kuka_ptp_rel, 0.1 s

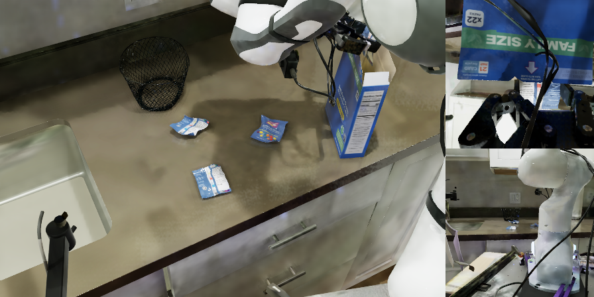R joints 31 10 -14 -120 -57 92 132, 512 -76 262, -5 -91 -40, 100 -4 -3, 62. Camera -243 352 824, 66 -11 -74, -16 -99 0

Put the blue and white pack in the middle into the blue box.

PTP_REL {A1 -0.01, A2 0.05, A3 0.01, A4 0.10, A5 0.16, A6 -0.10, A7 -0.26}
GRIP(21.9)
